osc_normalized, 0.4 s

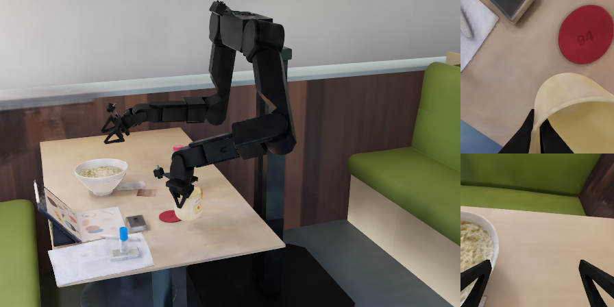R 613 -270 177, 85 -9 -52, -1 -99 16, 99. L 439 305 101, 9 -7 -99, -70 -71 -1, 6. Base. Camera 793 1915 879, -29 -89 -34, -95 31 0

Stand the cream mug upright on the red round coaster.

[0.000, 0.000, 0.000, 0.000, 0.000, 0.000, -0.99, 0.015, -0.171, 0.006, -0.017, 0.003, 0.457, 1.00, 0.000, 0.000, 0.000]
